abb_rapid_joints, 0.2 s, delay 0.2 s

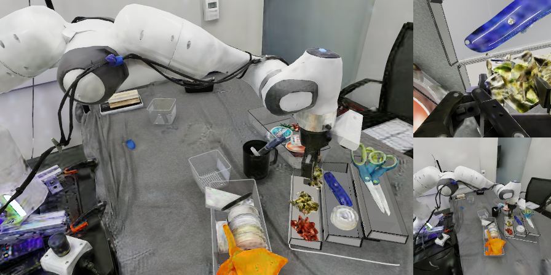R joints -28 67 10 -52 -11 122 -146, 739 -313 66, 5 -3 -100, -81 -58 -2, 52. Camera 251 -734 618, 33 75 -57, 90 -44 -7
MoveAbsJ [-28.0,67.3,9.8,-52.1,-11.5,121.9,-145.8], vmax, fine, tool0;
g_MoveTo 52.3;

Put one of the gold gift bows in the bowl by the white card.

MoveAbsJ [-32.8,38.5,7.2,-87.1,-6.6,131.5,-119.7], vmax, fine, tool0;
g_MoveTo 52.9;
